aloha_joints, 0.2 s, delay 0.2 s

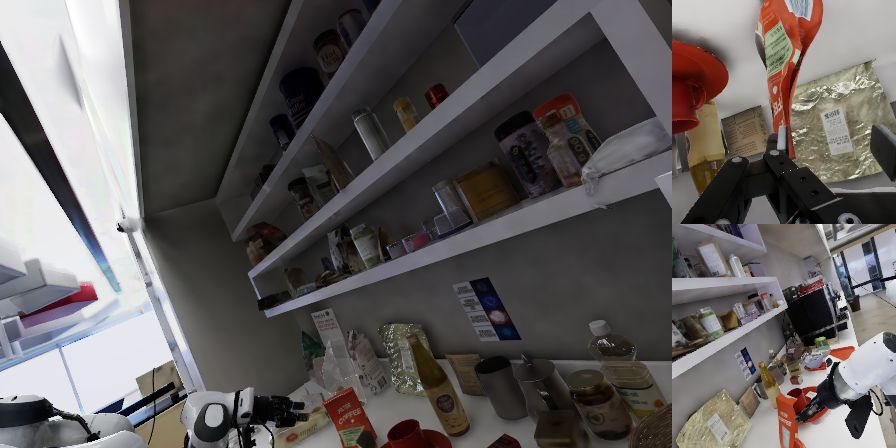R joints -55 -68 113 -135 33 176 75, 478 385 191, 83 -12 -55, 30 92 24, 62. Camera 162 -677 542, 56 82 12, 77 -46 -43
[-0.958, -1.187, 1.978, -2.354, 0.583, 3.078, 1.305, 0.70]

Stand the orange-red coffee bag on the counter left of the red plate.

done
